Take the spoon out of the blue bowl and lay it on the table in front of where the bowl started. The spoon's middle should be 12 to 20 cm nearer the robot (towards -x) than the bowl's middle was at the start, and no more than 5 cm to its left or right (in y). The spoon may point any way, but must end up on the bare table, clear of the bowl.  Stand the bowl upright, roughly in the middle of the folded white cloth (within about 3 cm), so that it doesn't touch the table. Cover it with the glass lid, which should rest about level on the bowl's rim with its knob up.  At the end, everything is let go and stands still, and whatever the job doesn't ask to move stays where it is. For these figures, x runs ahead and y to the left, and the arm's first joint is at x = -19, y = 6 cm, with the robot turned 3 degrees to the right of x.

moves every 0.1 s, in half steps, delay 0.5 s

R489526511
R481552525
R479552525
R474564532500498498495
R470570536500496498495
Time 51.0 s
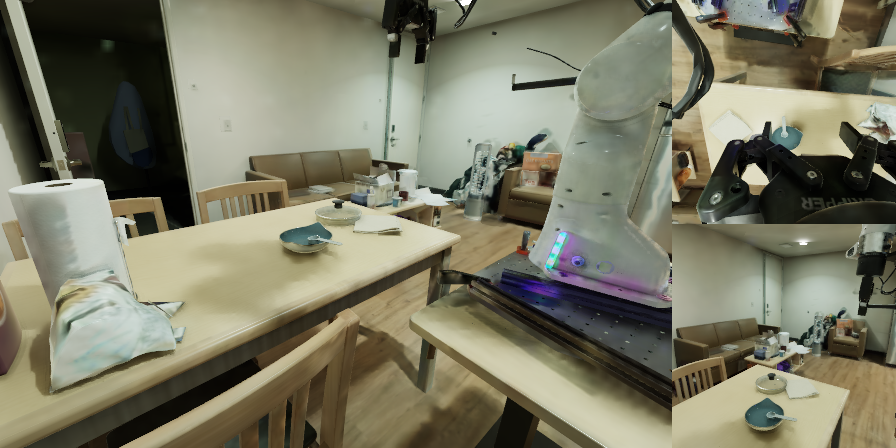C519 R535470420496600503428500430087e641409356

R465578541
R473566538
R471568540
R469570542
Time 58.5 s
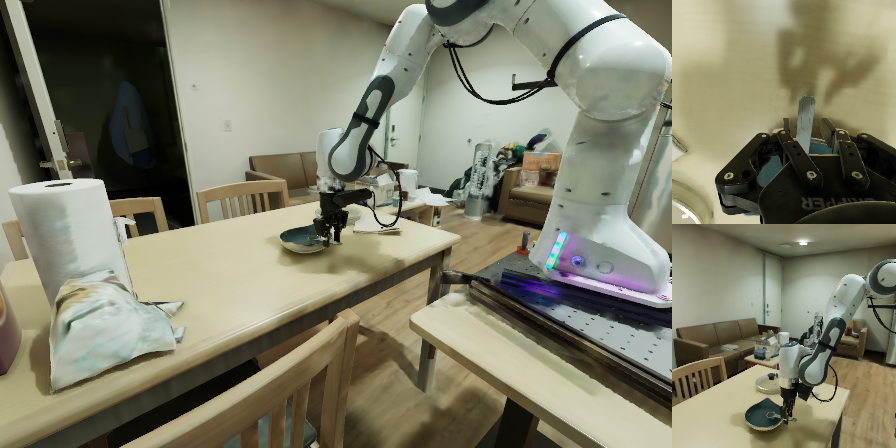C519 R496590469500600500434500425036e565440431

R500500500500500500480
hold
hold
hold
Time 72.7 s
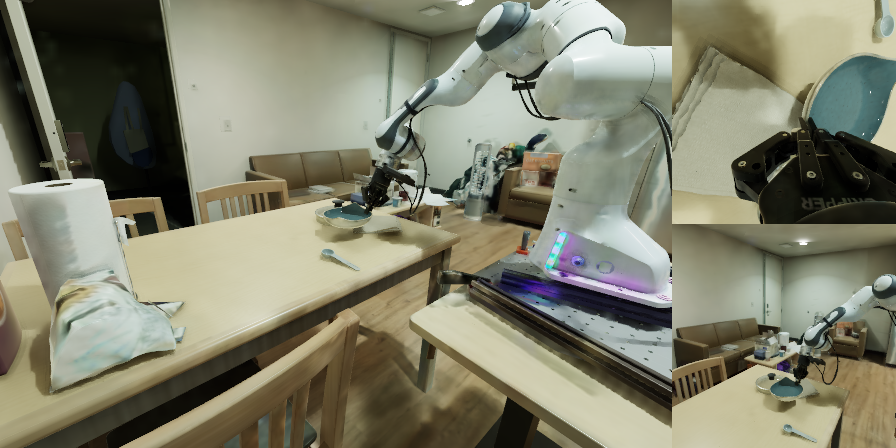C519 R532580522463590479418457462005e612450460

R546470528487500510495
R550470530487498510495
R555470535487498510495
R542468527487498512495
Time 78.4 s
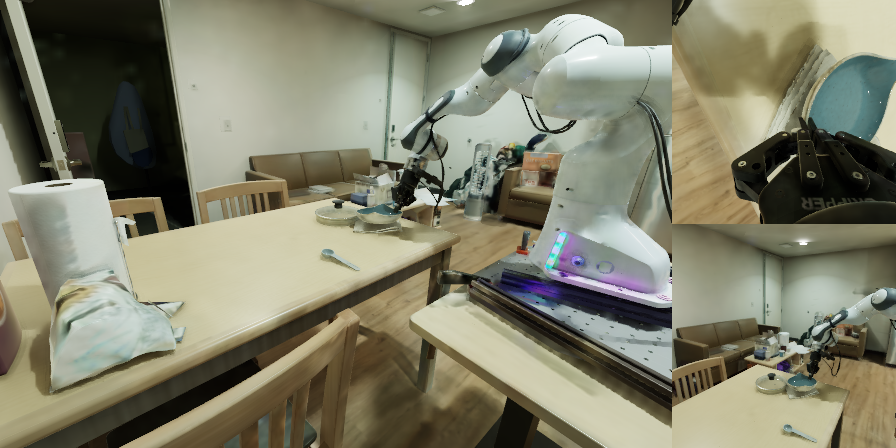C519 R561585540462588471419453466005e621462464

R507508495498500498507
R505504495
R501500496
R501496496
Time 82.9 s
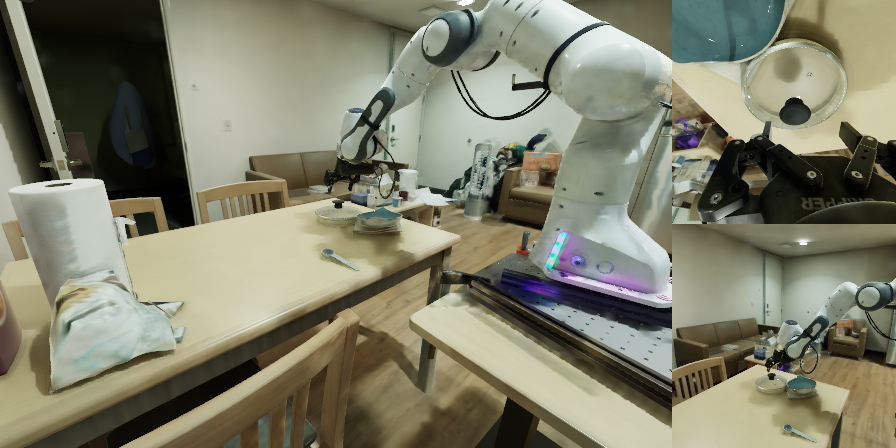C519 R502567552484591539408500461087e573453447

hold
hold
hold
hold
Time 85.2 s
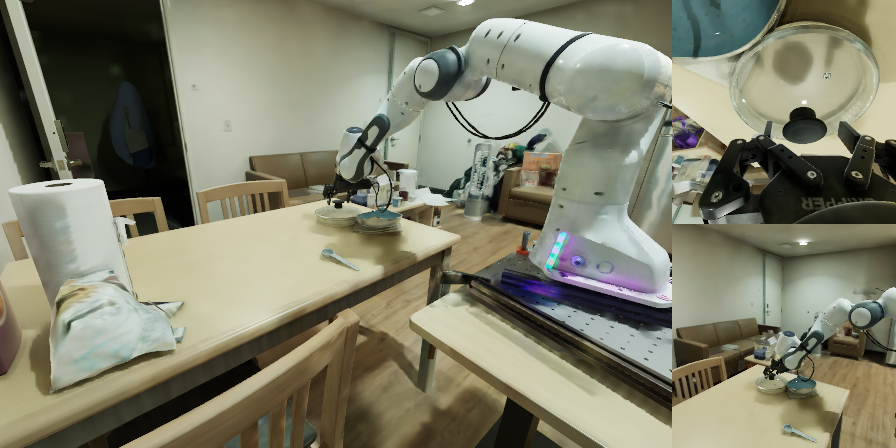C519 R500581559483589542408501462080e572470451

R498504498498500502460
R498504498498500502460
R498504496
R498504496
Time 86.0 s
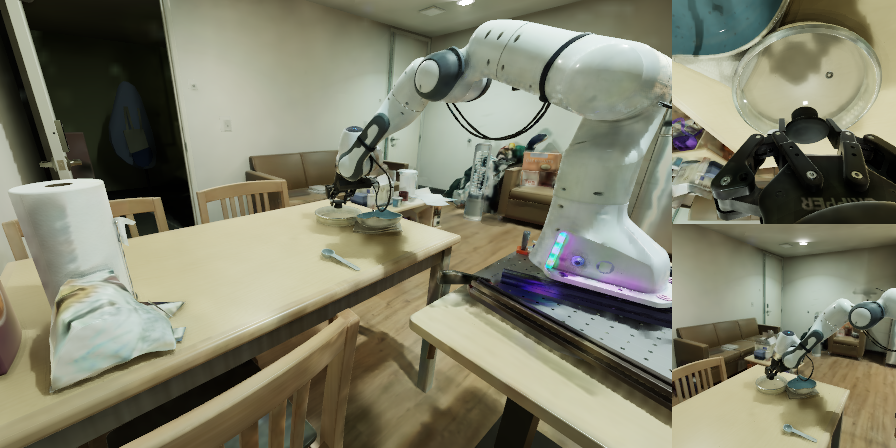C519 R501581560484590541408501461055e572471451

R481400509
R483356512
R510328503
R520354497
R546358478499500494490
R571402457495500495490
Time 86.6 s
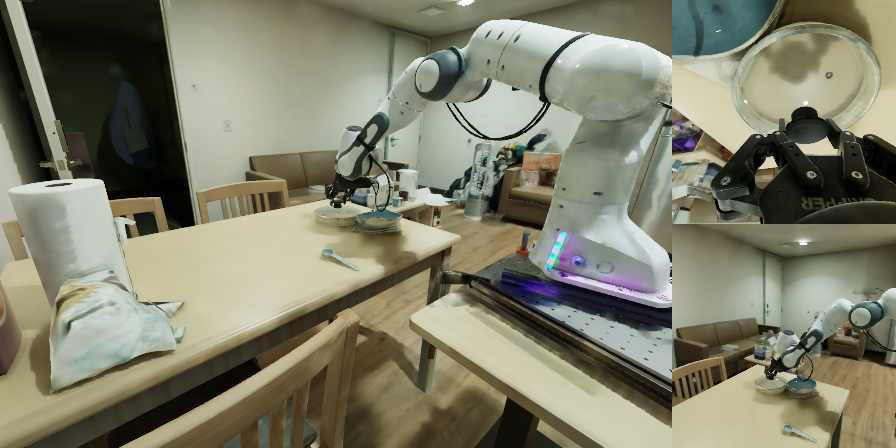C519 R499580560483590540408499462055e572470451

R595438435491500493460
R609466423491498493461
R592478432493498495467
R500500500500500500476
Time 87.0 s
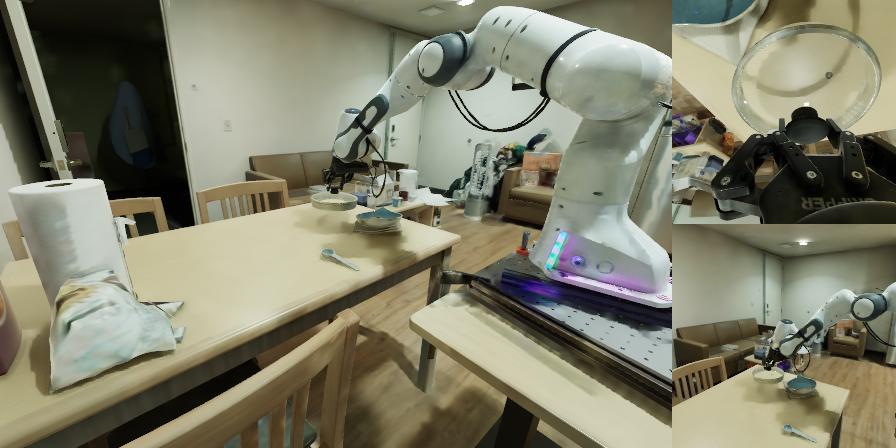C519 R497564562481589541408498462052e574462450

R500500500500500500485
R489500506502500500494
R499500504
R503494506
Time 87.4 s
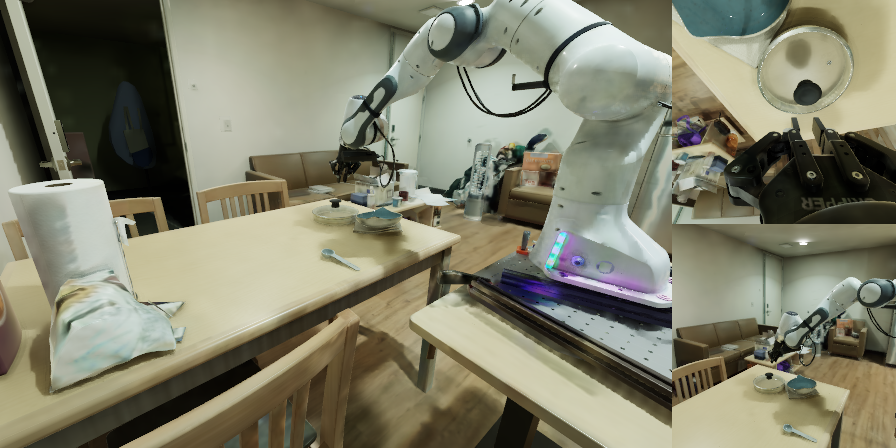C519 R507556558483591538407498462014e578450448

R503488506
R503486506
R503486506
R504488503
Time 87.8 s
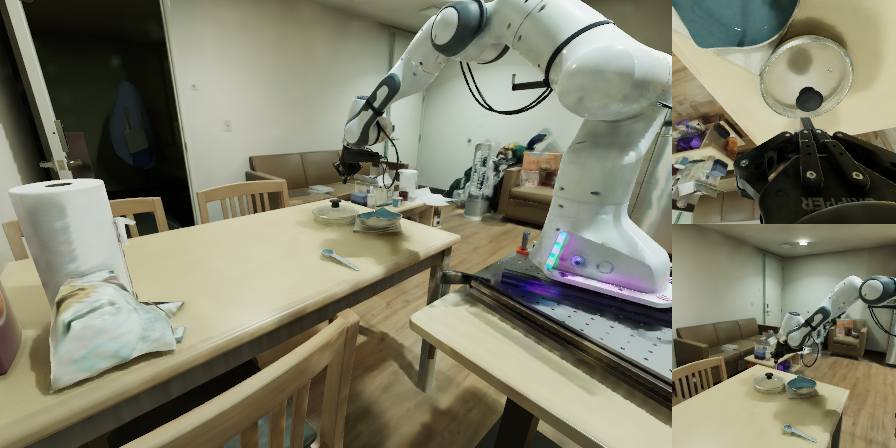C519 R507557557482591537407497463000e579448448

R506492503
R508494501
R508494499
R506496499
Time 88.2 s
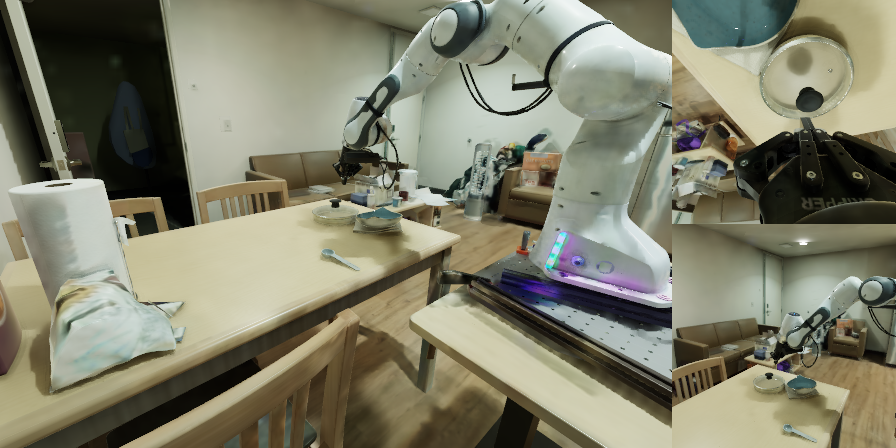C519 R506557557482591537407497463000e579449448

R504496498
R504496498
R503498496
R503500496
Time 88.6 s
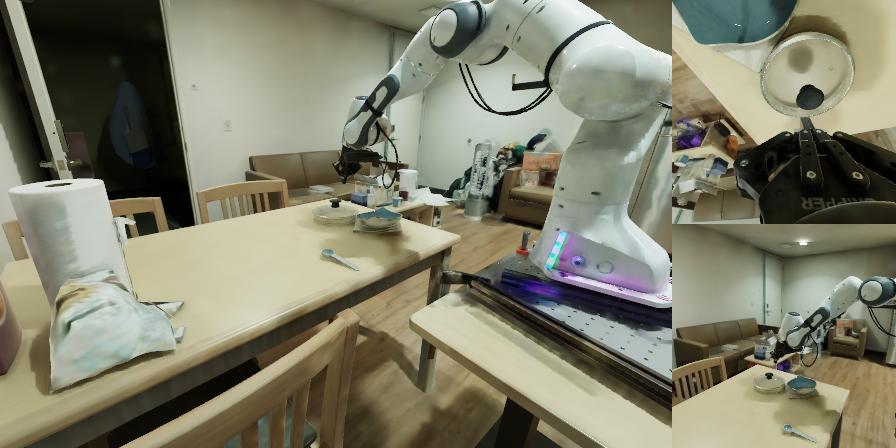C519 R507557558482591538407498462000e578449448

R503500496
R503502496
R503500496
R495520493504500501529
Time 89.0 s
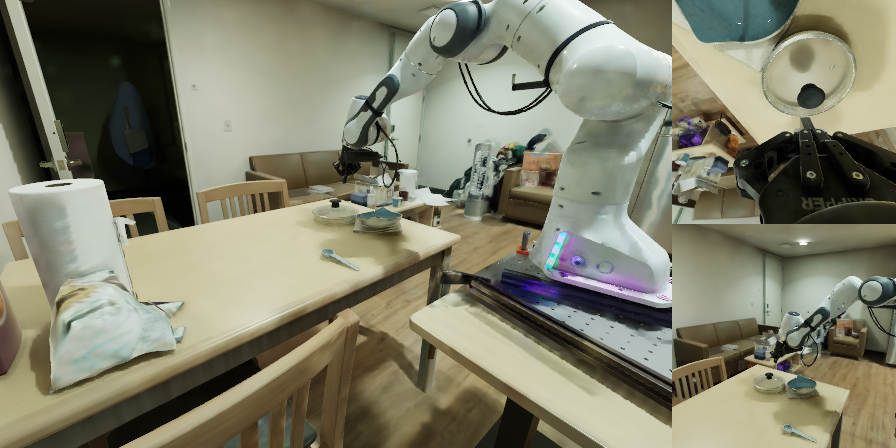C519 R507556559483591539407498462000e578449448

R484538488510500503529
R485534490511500505527
R477542493515500506540
R477544497515500506540
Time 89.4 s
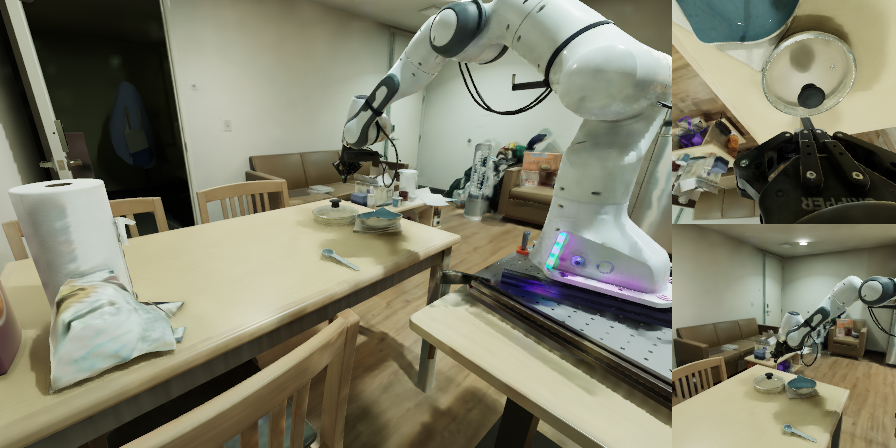C519 R507556558483591538407498462000e578449447

R478544501517500506540
R478544503515500506531
R478538503513500506523
R483528506511500505514
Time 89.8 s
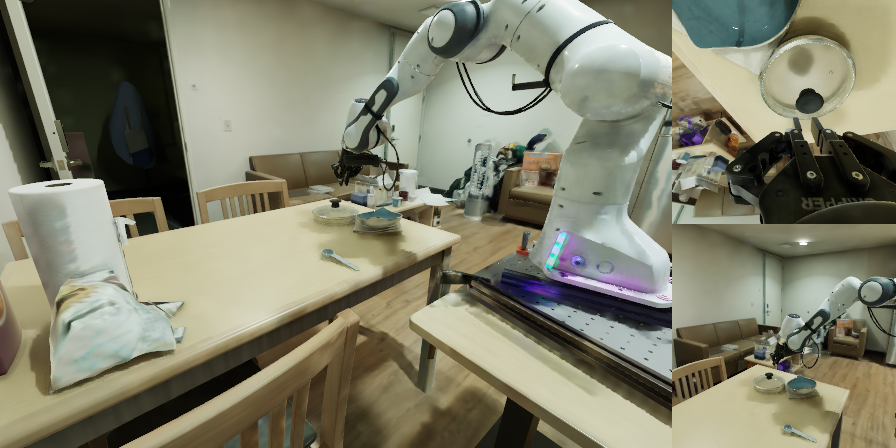C519 R506559556483590540407499462024e576449447

R485524508509500505525
R485522508509500505519
R483524506511500505517
R482528504511498507508
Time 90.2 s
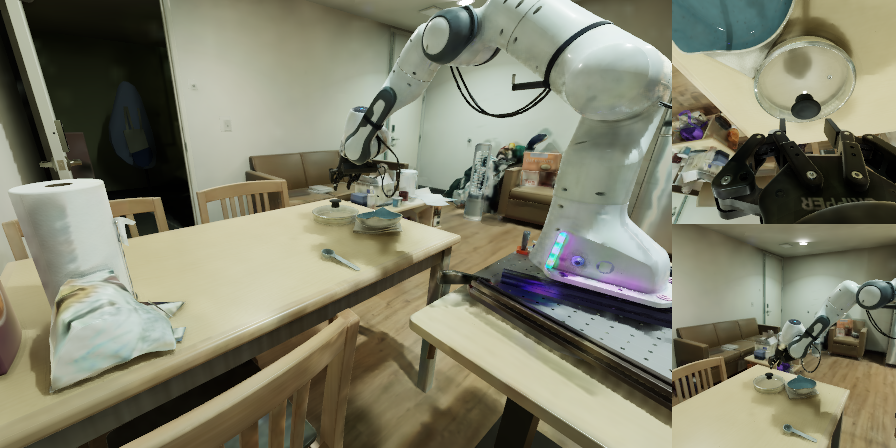C519 R504564555482587545407500462058e573451445

R480528505511498505500
R484524504507498505500
R489518506507498505500
R489514507505500505500
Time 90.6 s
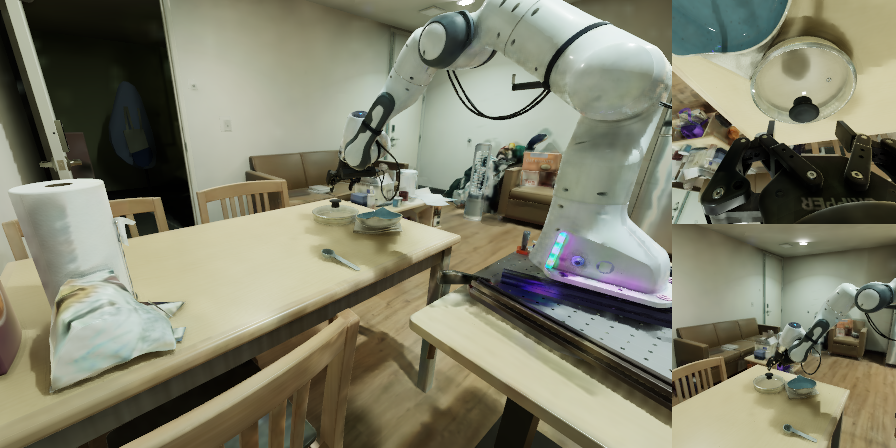C519 R503566555481586548407501463087e570453445

R491512507505500505500
R491512507504500503500
R491512505
R493510505
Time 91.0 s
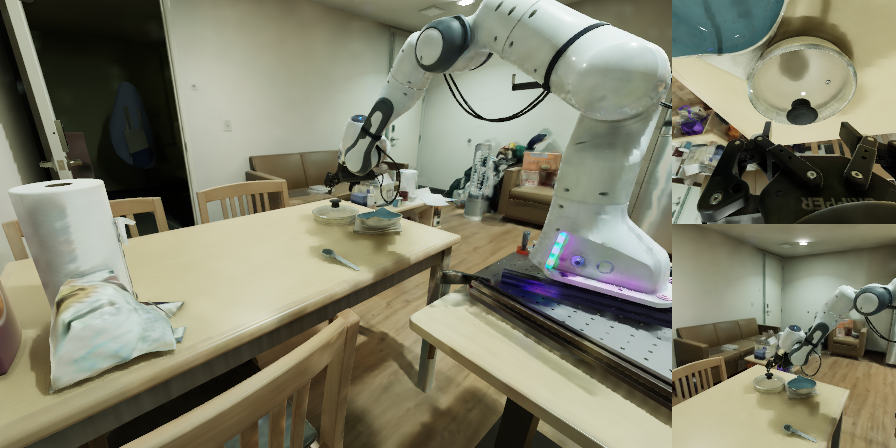C519 R502568554481585549407501462087e569455444

R493504507
R493500507
R495496507
R499498504
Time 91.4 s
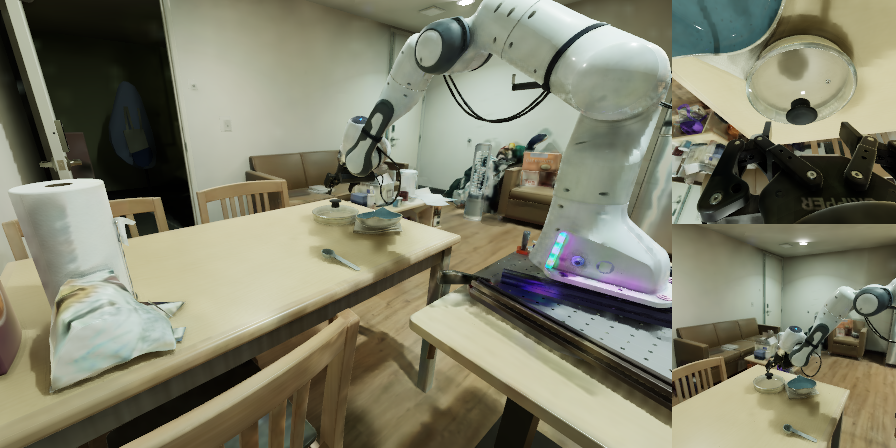C519 R502569554480584551407500462087e569456444

R500500502
hold
hold
hold
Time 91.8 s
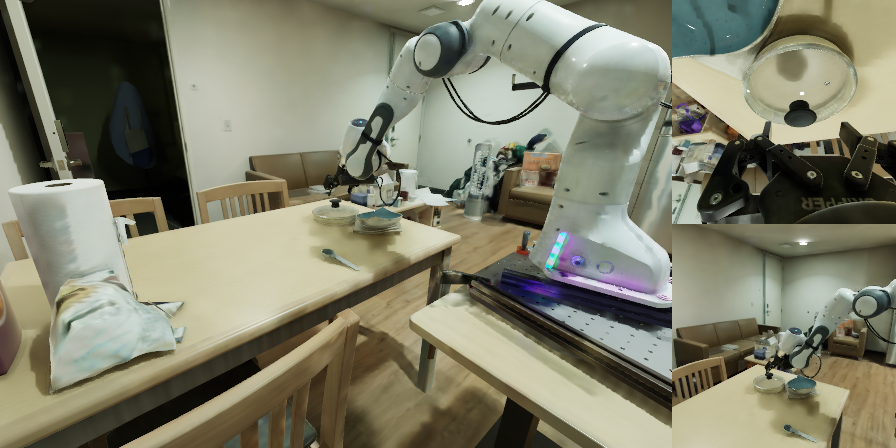C519 R501570555479583551407500462087e568457444

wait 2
R497516510
R493534521
R488552532
R485562540
R485560542
R485554540
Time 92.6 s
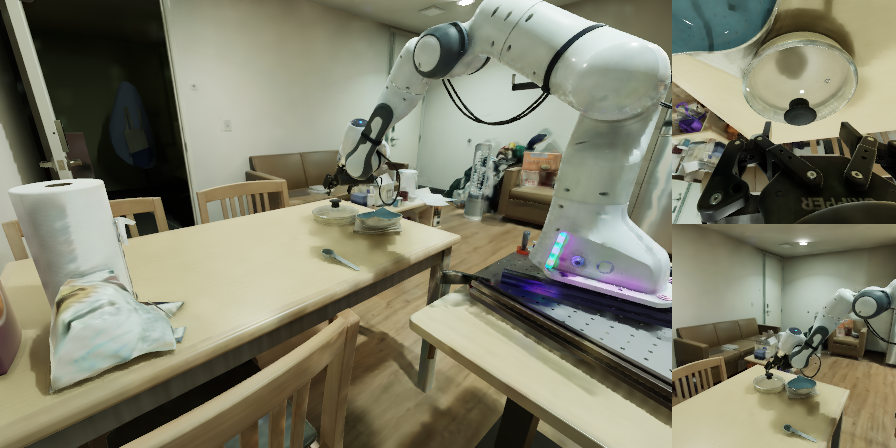C519 R500570555479583552407500462087e568459445

R486536532
R487522524
R490510517
R493504511
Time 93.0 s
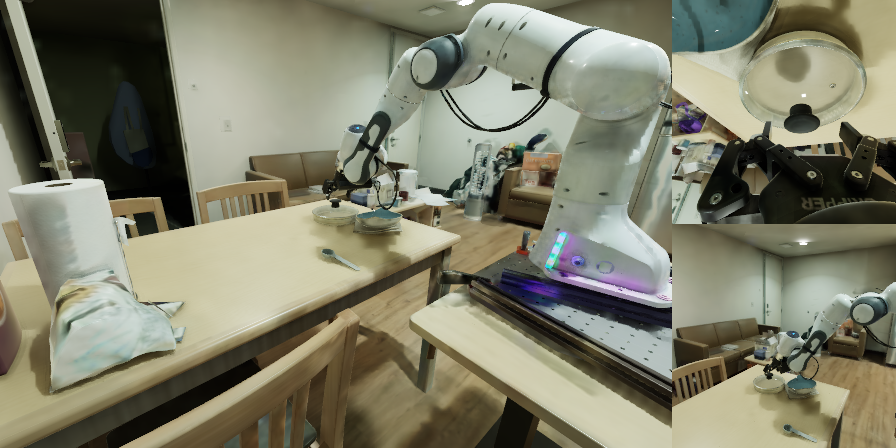C519 R499576558480583552407502462087e567464446

R497500506
R499500504
R499502504
R501502504
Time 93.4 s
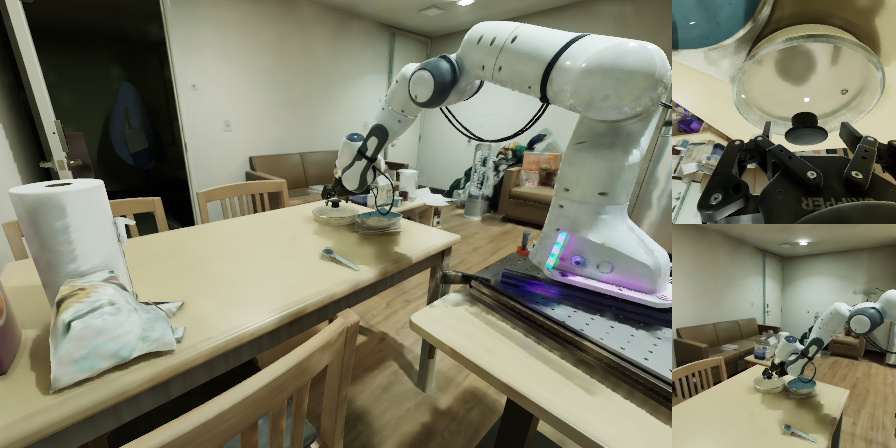C519 R498582562481583553407502462087e567473448

R501502504496498502460
R500502502498498502460
R500502500498498502460
R498502498498500500460
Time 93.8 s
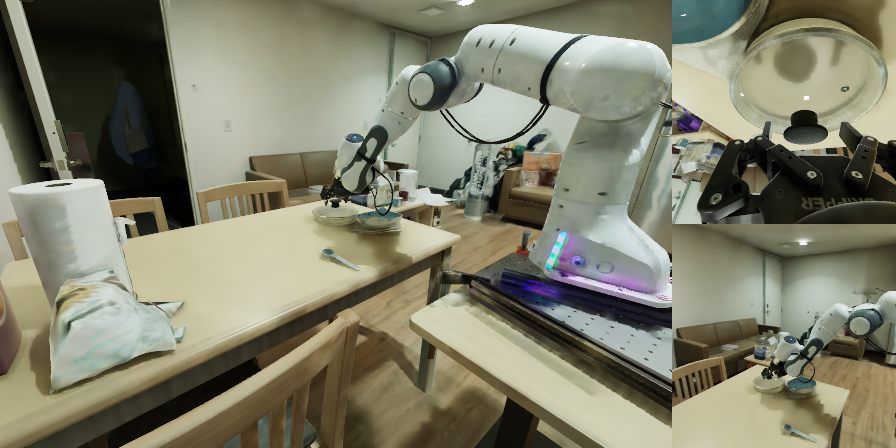C519 R497582562480583553407502462087e568475449

R496500497500500500460
R498500498500500500460
R500500498500500500460
R500500498500500500460
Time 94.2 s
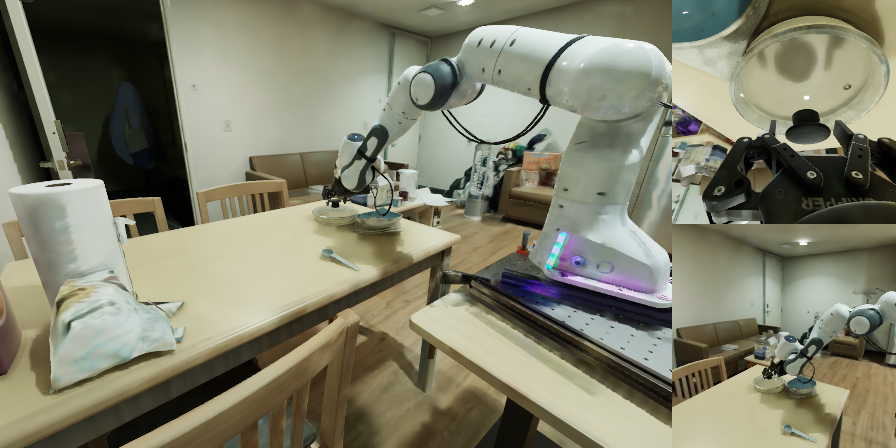C519 R498582563479583551407500462066e569475449

R500500498500500500460
hold
hold
hold
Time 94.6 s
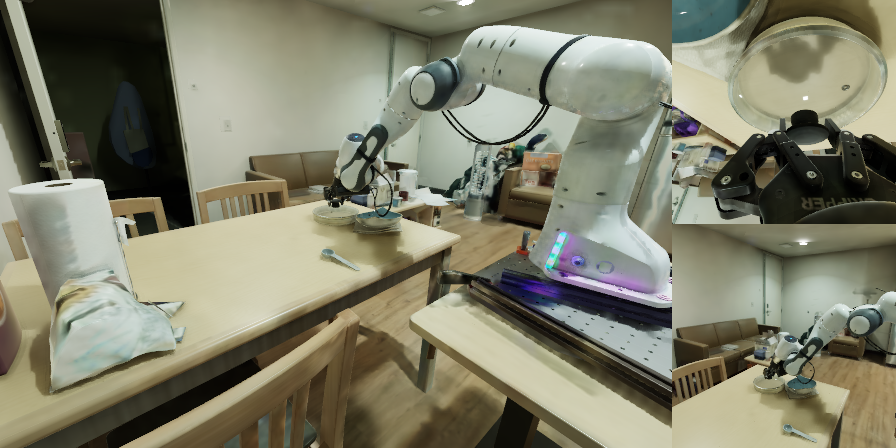C519 R498582563479583551407500462053e569475450

hold
R500470498
R500440498
R501394496
R503350496
R527330478
R533364474
R555374455494500497490
R575418438492500497490
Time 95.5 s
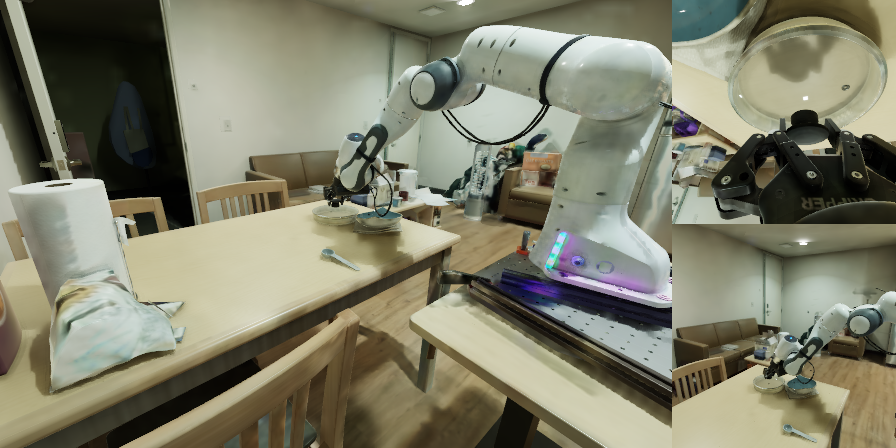C519 R497580563478583552408499462053e569472449

R591446426490500497490
R603462420490498497490
R582468433494498501490
R580468431496498501490
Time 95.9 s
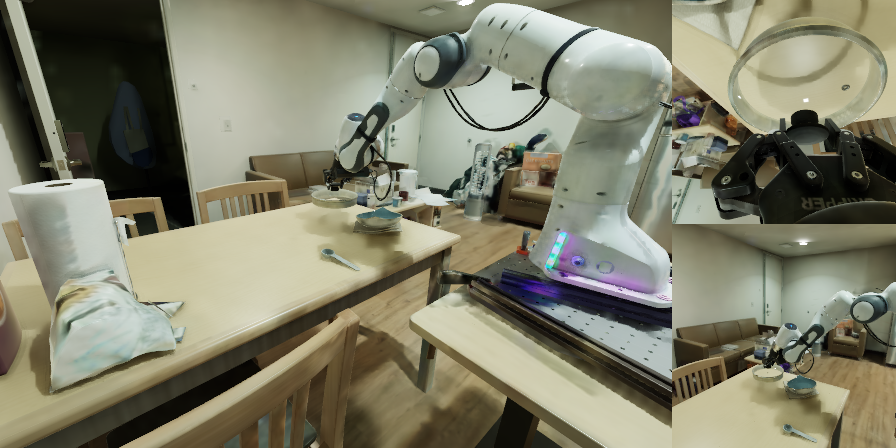C519 R497562565478582553407499462053e570461448

R580468429496496502490
R585468424
R571466438498496502490
R574464436496498502490
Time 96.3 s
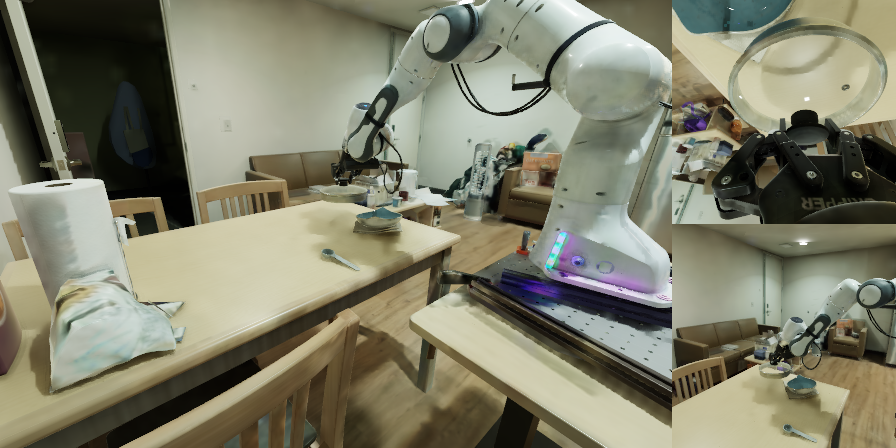C519 R509558558481585549407500463053e575448445

R576462434
R582462429496496502490
R567462439
R563466439
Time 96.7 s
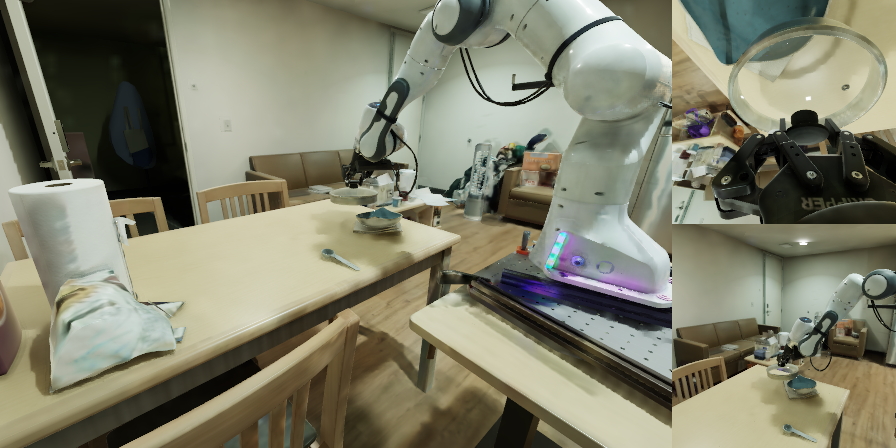C519 R518559552481586547407499463053e578441443

R555470444500496502490
R550474447
R542474452
R533472459501494504490
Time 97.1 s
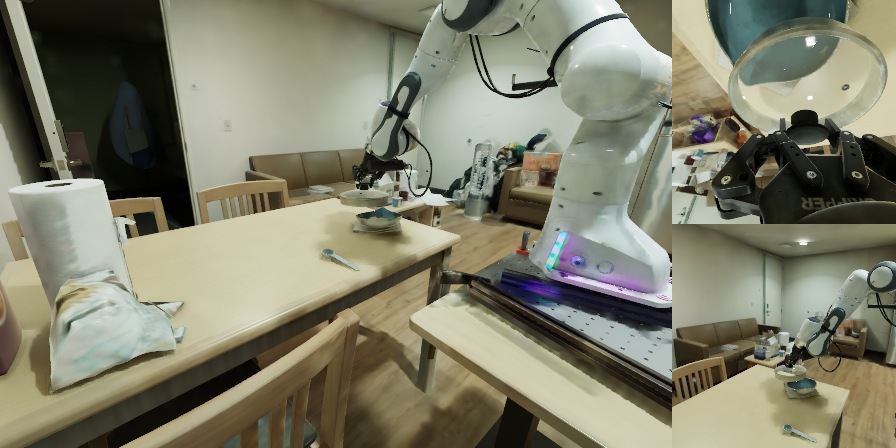C519 R530560545482588544407498464053e583434441

R522476469502494504490
R515478476502494504490
R510482481504494501490
R504484483504494501490
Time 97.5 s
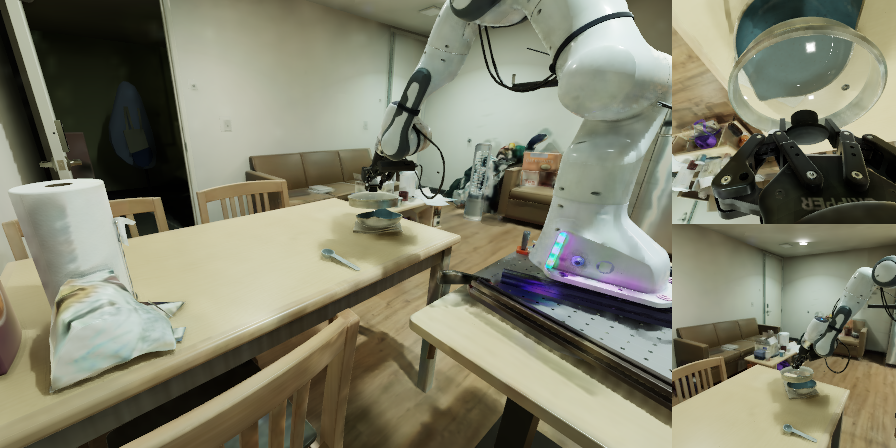C519 R537561540482589543407498464053e587431440

R502486486504496503490
R502490488504496503490
R501490490504496503490
R501486492504496503490
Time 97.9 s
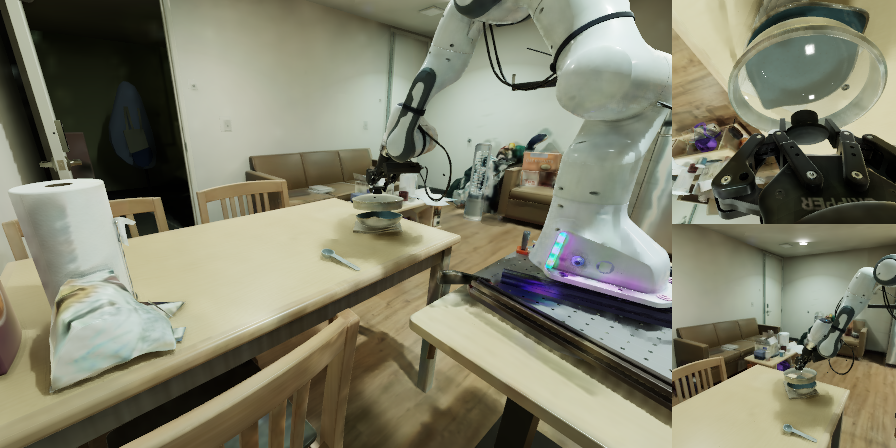C519 R540562537482589542407498464053e588430440

R499482494504496503490
R499480496506496503490
R499478496506496503490
R499478496506496503490
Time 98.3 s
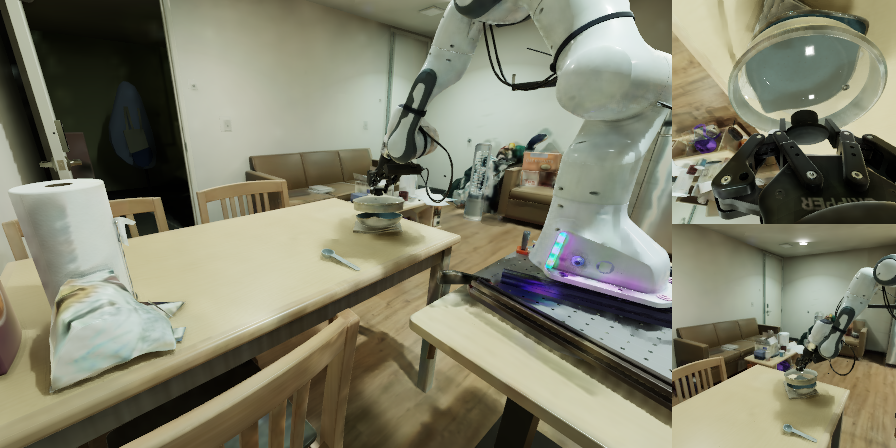C519 R540564536482589541407497464053e588430440

R503482494
R505484495
R507486495
R505486495
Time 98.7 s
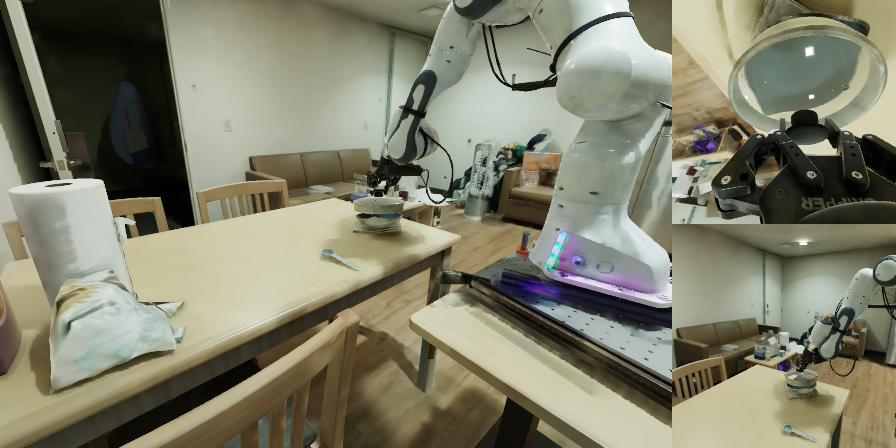C519 R540564536481589542407497463053e588430441

R501490496
R499494496
hold
hold
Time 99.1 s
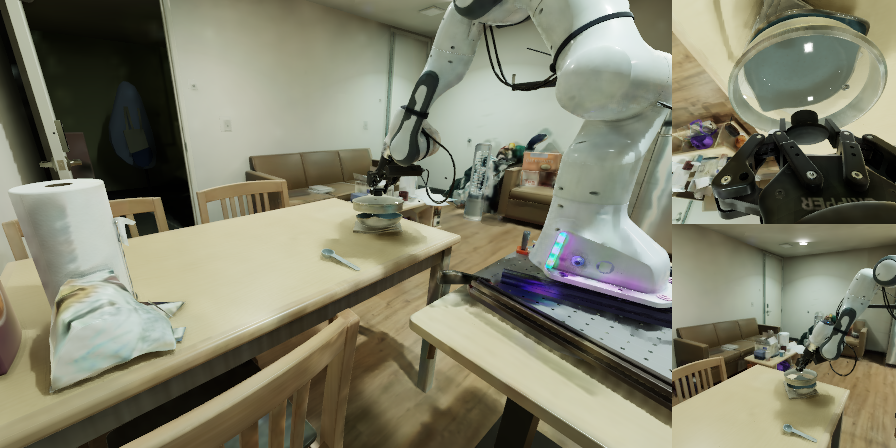C519 R540563536479588543408497461053e589430441

R498504500
R498504502
R498504502
R498504502
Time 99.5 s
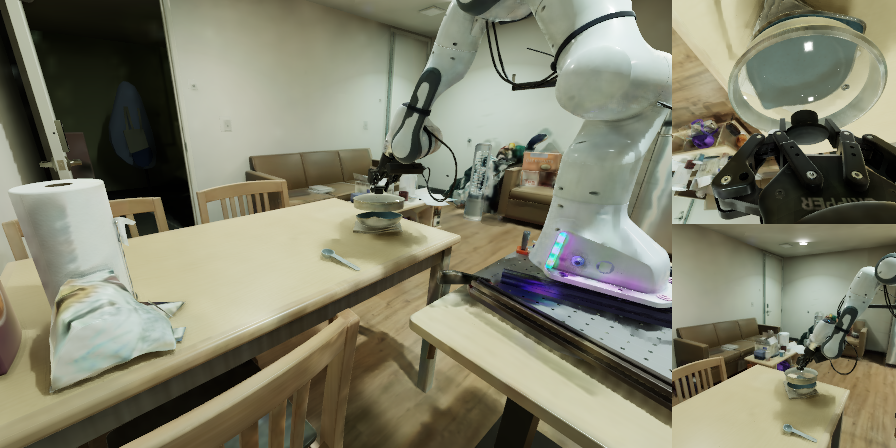C519 R540561535479588543408497462053e589429440

R498504502
R498504502
R498504502
R498516500
R498530498
R500538498
R500542500
R497532504
R495520509
R494512513
R494506515
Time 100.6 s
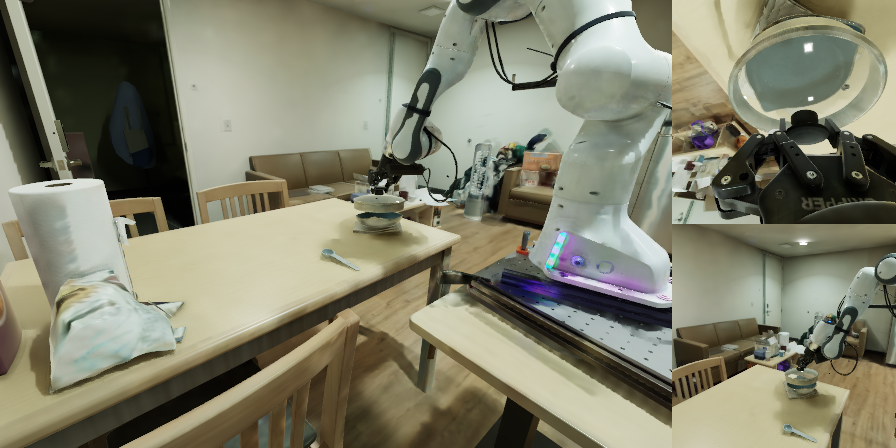C519 R541563534480588542408497462053e589429440

R494506515
R494506513
R494508513
R493508511
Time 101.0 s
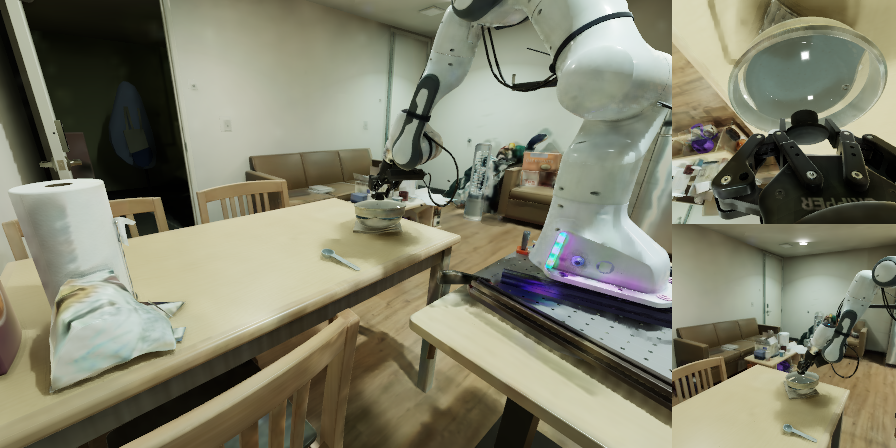C519 R541567533481589542408498462053e587431441

R495506509500500502528
R497504504500500500528
R498500502498502500528
R502504498498502500521
R505508491496502499513
